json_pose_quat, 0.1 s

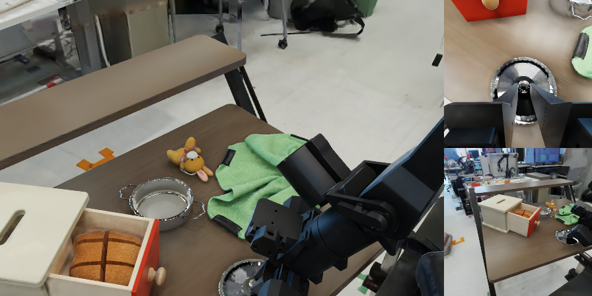R 385 36 19, 52 25 -82, 42 -91 -1, 14. Camera 167 360 540, 53 -59 -61, -75 -66 0
{"arm": {"position": [0.385, 0.036, 0.019], "rotation": [0.069, -0.931, -0.206, -0.293], "gripper": 0.014}}

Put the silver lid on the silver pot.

{"arm": {"rotation": [0.068, -0.931, -0.206, -0.293], "gripper": 0.005}}
